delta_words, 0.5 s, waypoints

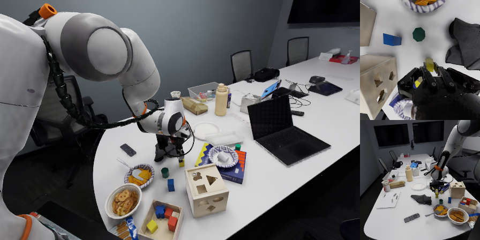R -45 624 575, 1 100 -8, -25 8 96, 30. Camera 683, -4 55 84, 100 7 0

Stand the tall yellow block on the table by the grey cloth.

R right 4 down 3 near 4 tipaway 0 close 30
